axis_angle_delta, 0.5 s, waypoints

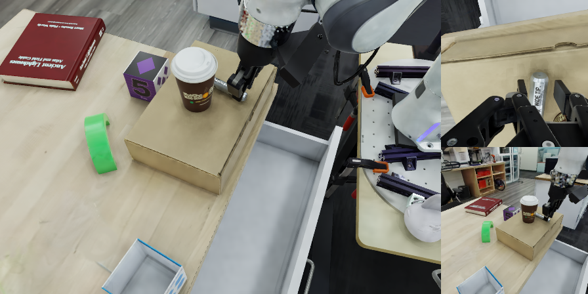R 444 132 113, 16 -7 -98, 35 94 -1, 36. Camera 387 614 647, 11 -53 -84, -98 -21 0

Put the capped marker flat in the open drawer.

position: 0.4 -0.1 -1.4; rotation: 0.88 -0.48 -0.03 0.8; gripper: 0.0
